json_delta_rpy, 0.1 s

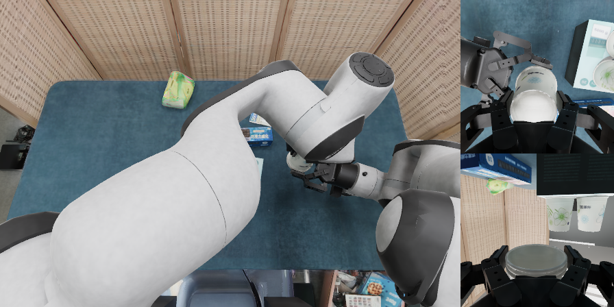R 488 -227 171, 33 94 0, -94 33 0, 72. L 487 -233 236, 1 0 -100, 2 100 0, 55. Camera 237 -29 857, 36 -1 -93, 1 -100 1

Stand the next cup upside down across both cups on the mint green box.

{"left": {"position": {"x": 0.2, "y": 0.1, "z": 16.3}}}
